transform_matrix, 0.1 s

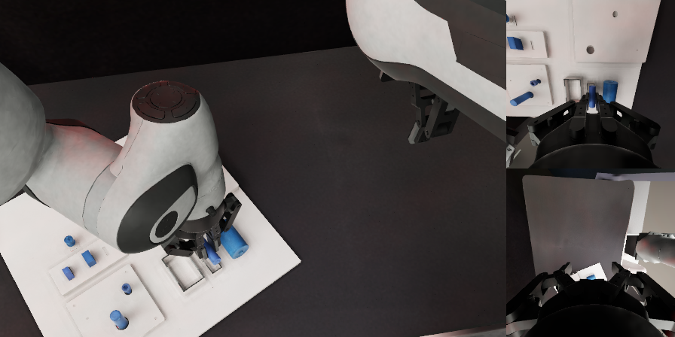R 339 -252 316, 2 -1 -100, -100 -3 -2, 85. L 325 3 56, -7 -3 -100, 42 -91 0, 13. Camera 1 -6 797, 51 -10 -85, -20 -98 0
right matrix: 0.029 -0.999 0.023 0.339 -1.000 -0.029 -0.011 -0.252 0.012 -0.023 -1.000 0.316; gripper: 0.085
left matrix: 0.903 0.425 -0.068 0.325 0.423 -0.905 -0.035 0.003 -0.077 0.003 -0.997 0.056; gripper: 0.013

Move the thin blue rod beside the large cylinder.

left matrix: 0.903 0.424 -0.073 0.319 0.423 -0.905 -0.033 0.006 -0.080 -0.001 -0.997 0.052; gripper: 0.000
